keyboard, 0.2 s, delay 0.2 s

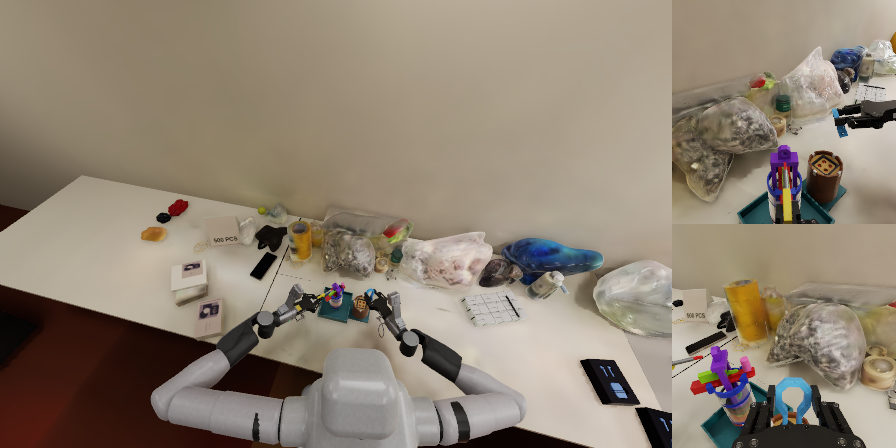R 176 1045 497, -44 24 86, 90 16 42, 38. L -50 1045 476, 73 37 57, 61 0 -79, 9. Camera 1269, 2 76 65, 100 -2 0

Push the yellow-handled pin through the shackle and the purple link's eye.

R> a15 r9 w6 i4 q1 j1 x11 L> x9
